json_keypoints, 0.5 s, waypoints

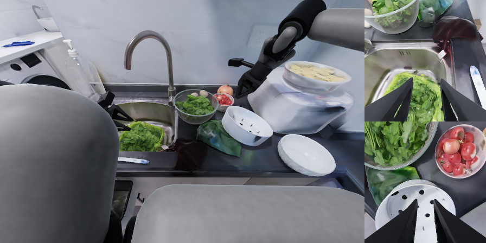R 493 -166 156, 11 29 -95, 75 -65 -11, 24. L 380 268 97, 11 -83 -55, -99 -6 -11, 40. Base. Camera 66 62 436, 70 1 -72, 1 -100 0
{"right": {"points": [480.5, -200.5, 269.9, 476.8, -151.9, 158.1, 509.6, -180.3, 153.2]}, "left": {"points": [366.4, 367.2, 163.5, 350.0, 266.3, 94.0, 409.1, 269.5, 100.8]}, "base": [0.0, 0.0, 0.000]}

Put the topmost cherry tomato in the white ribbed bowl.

{"right": {"points": [501.9, -202.9, 271.1, 496.1, -150.9, 159.1, 539.9, -190.6, 154.1]}, "left": {"points": [366.5, 367.1, 163.6, 349.6, 266.2, 94.0, 409.4, 269.6, 100.8]}}
